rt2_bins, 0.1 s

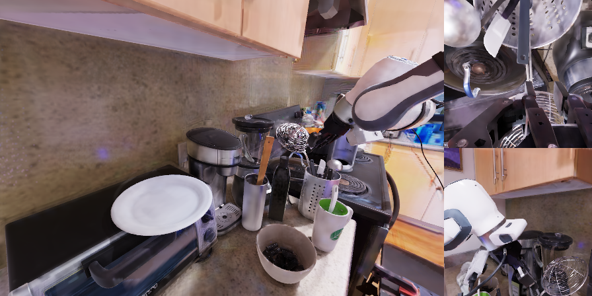R 480 -215 258, 50 -22 -84, 42 91 1, 24. Camera 318 493 486, 62 -71 -34, -75 -66 2

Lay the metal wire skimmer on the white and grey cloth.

0 128 128 127 128 128 128 181
